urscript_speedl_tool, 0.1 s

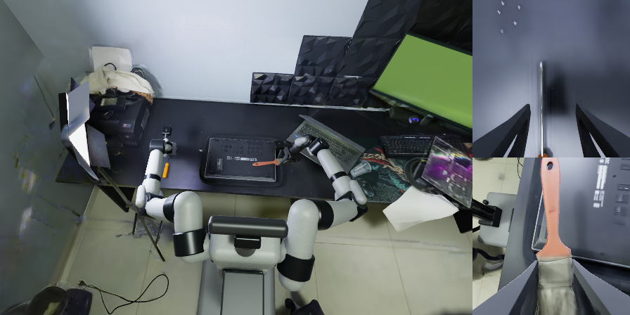R 230 1067 632, -52 84 -16, -13 11 99, 36. L -333 1140 743, 3 86 51, 100 0 -6, 49. Camera 1191, 1 85 52, 100 -1 0

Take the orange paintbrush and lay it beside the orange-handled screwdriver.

speedl(in_tool([0.007, 0.001, 0.012, 0.05, 0.00, 0.03]), a=5) # right
rq_move(255) # right
speedl(in_tool([0.000, 0.000, 0.000, 0.00, 0.00, 0.00]), a=5) # left
rq_move(115) # left
